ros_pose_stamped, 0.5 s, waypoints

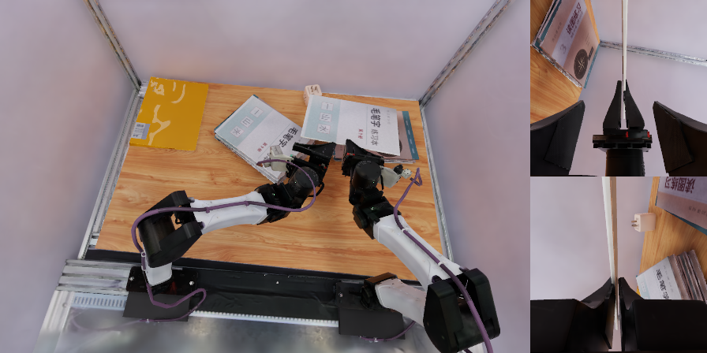R 397 -213 216, 95 -18 -24, -25 0 -97, 5. L 350 -140 221, 91 -34 -24, 24 -3 97, 77. Camera -42 17 921, 41 1 -91, 7 -100 2
right_pose: {position: {x: 0.3966, y: -0.2125, z: 0.2164}, orientation: {x: -0.517, y: 0.595, z: -0.482, w: 0.382}}
right_gripper: {position: 0.0046}
left_pose: {position: {x: 0.3505, y: -0.1402, z: 0.2207}, orientation: {x: 0.635, y: 0.465, z: 0.338, w: 0.516}}
left_gripper: {position: 0.0766}

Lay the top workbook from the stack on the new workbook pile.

right_pose: {position: {x: 0.3967, y: -0.2138, z: 0.2146}, orientation: {x: -0.520, y: 0.595, z: -0.483, w: 0.379}}
right_gripper: {position: 0.0000}
left_pose: {position: {x: 0.4075, y: -0.1528, z: 0.2133}, orientation: {x: 0.630, y: 0.475, z: 0.329, w: 0.519}}
left_gripper: {position: 0.0776}
